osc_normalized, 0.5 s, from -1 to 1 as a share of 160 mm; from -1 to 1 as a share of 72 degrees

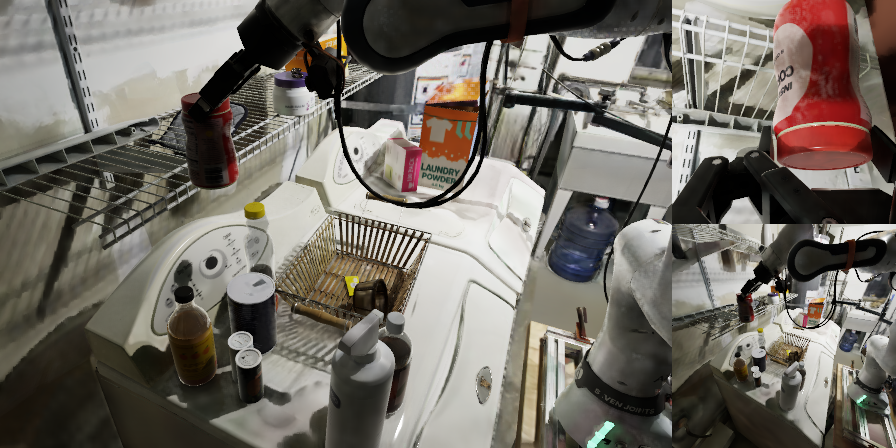R 669 197 457, 67 22 -71, -31 95 0, 67. Camera 266 665 639, 33 -78 -52, -91 -41 4

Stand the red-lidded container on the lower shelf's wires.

[0.388, -0.054, -0.006, -0.001, 0.004, -0.127, 0.37]
